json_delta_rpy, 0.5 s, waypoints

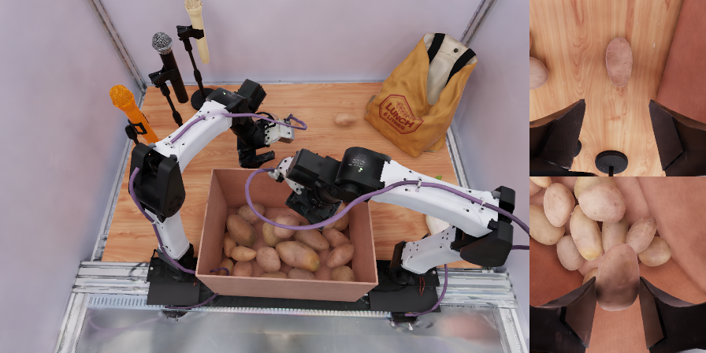R 97 -66 220, 19 28 -94, 85 -52 2, 50. L 306 98 145, 2 -38 -93, -100 -5 0, 80. Camera -200 15 947, 48 6 -88, 3 -100 -5

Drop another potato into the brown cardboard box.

{"right": {"position": {"x": -0.4, "y": 1.1, "z": 0.3}, "rotation": {"roll": 0.0, "pitch": 0.0, "yaw": 0.2}, "grip": 0.88}, "left": {"position": {"x": -0.7, "y": -9.7, "z": -56.5}, "rotation": {"roll": -0.1, "pitch": 0.3, "yaw": 0.2}, "grip": 0.87}}
